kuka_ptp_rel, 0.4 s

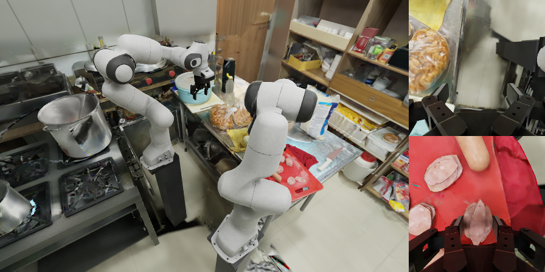R joints 29 15 -7 -142 6 157 97, 443 -158 61, 0 1 -100, -82 58 0, 42. L joints 0 -40 1 -154 1 113 45, 330 335 314, -1 0 -100, -100 0 1, 85. Camera -389 -502 976, 49 55 -67, 74 -67 0

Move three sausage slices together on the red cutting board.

R: PTP_REL {A1 -0.62, A2 2.26, A3 0.59, A4 0.45, A5 0.95, A6 1.67, A7 -1.03}
